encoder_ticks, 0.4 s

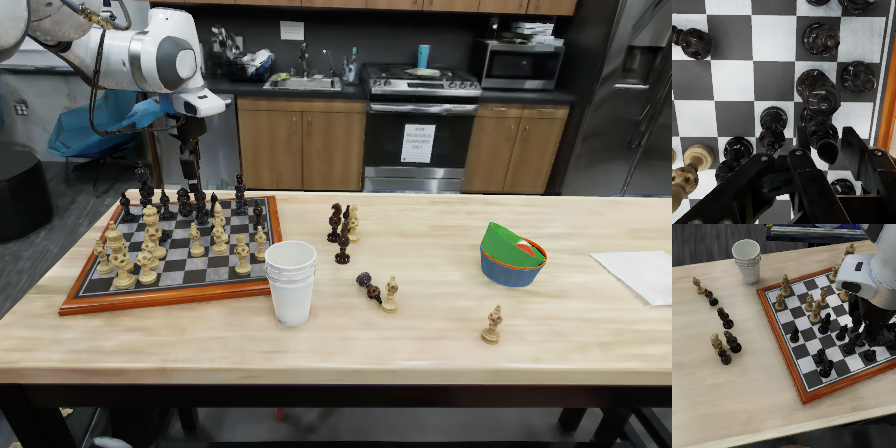R joints -13 29 17 -90 -8 119 71, 692 5 97, 0 2 -100, 92 40 1, 30. Camera -66 -458 481, 85 16 -49, 20 -98 3
1896,2380,2236,1029,1953,3403,2858,30

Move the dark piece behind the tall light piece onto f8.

1903,2394,2229,1043,1941,3405,2864,0
